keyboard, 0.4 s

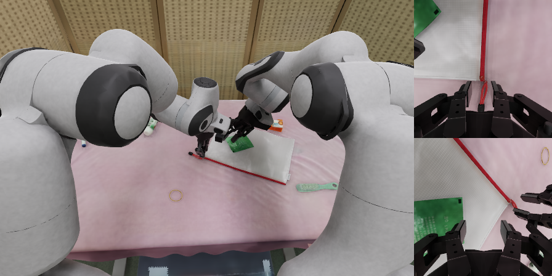R 112 728 627, -53 83 -20, -77 -56 -29, 50. L 8 743 570, 0 100 0, -31 0 -95, 28. Camera 795, 2 76 65, 100 -3 0

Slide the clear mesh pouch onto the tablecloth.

R> x1 L> d1 f1 s1
